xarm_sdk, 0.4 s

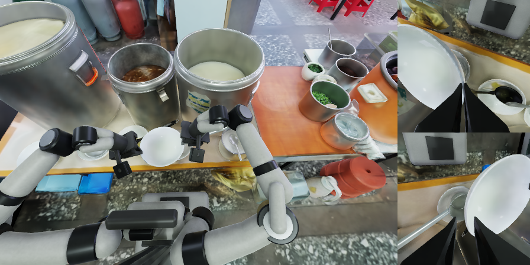R 299 -106 252, -3 41 -91, 1 91 41, 25. L 271 68 239, 10 -39 -91, -24 88 -41, 2. Base. Camera 29 -133 807, 49 -3 -87, -3 -100 2
right.set_servo_cartesian([298.7, -106.1, 252.5, 155.8, -2.1, -179.9])
right.set_gripper_position(239)
left.set_servo_cartesian([270.8, 68.3, 239.3, -156.0, -0.6, -164.8])
left.set_gripper_position(23)
base.move(0.0, 0.0, 0.0)

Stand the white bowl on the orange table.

right.set_servo_cartesian([298.5, -102.2, 241.4, 155.9, -2.1, -179.7])
right.set_gripper_position(170)
left.set_servo_cartesian([270.7, 68.3, 239.4, -156.1, -0.6, -164.8])
left.set_gripper_position(0)
base.move(-0.2, 0.2, 0.0)
